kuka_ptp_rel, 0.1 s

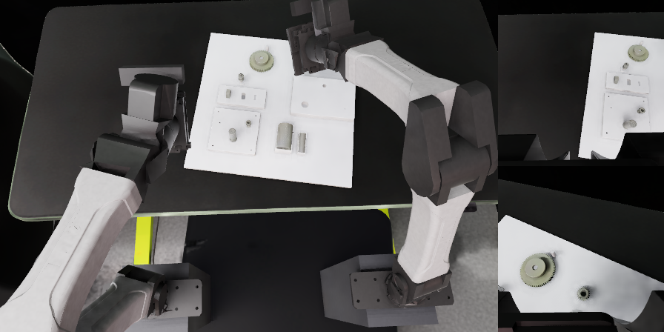R joints 17 120 89 -15 0 0, 507 -98 69, 66 20 -72, 28 -96 0, 49. L joints -17 66 53 -34 -12 -11, 295 188 160, 70 1 -71, -1 -100 -2, 25. Camera -8 54 786, 35 -1 -94, -4 -100 0

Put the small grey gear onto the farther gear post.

R: PTP_REL {A1 -0.02, A2 1.25, A3 1.04, A4 0.23, A5 0.06, A6 0.06}
R: GRIP(38.9)
L: GRIP(25.2)
